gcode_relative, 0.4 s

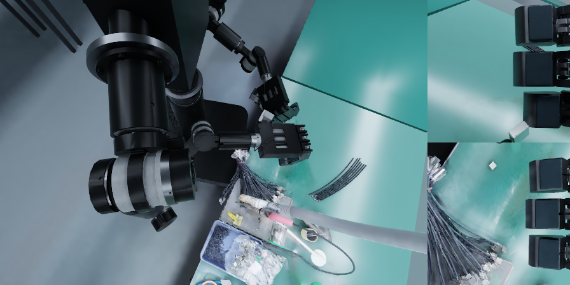R 368 -180 220, -12 -3 -99, -91 41 9, 31, tips -112 -67 129, -102 -103 126, -78 -121 128, -55 -140 121. L 419 3 98, 65 20 -73, 68 -57 46, 10, tips -113 71 127, -93 93 120, -65 104 117, -42 121 109. Base. Camera 197 -452 920, -6 31 -95, 98 19 0

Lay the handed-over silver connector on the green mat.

T1 G91 G1 X1.4 Y0.4 Z1.4 A0.4 B-0.1 C0.0 S30.5
T2 G91 G1 X-7.3 Y-16.5 Z-32.9 A-4.7 B27.1 C6.1 S9.1
